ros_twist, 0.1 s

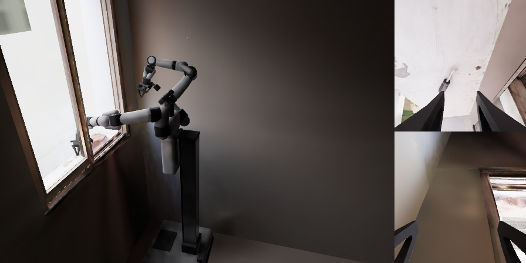R 280 -252 342, 31 -5 -95, 1 100 -5, 89. L 529 235 73, -13 46 -88, -99 0 14, 36. Camera -604 1511 1017, 23 -86 -45, -97 -26 0

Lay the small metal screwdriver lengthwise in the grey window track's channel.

right_twist: {linear: {x: 0.000, y: 0.000, z: 0.000}, angular: {x: 0.00, y: 0.00, z: 0.00}}
right_gripper: {position: 0.089}
left_twist: {linear: {x: 0.006, y: -0.008, z: 0.022}, angular: {x: -0.03, y: -0.01, z: 0.01}}
left_gripper: {position: 0.036}
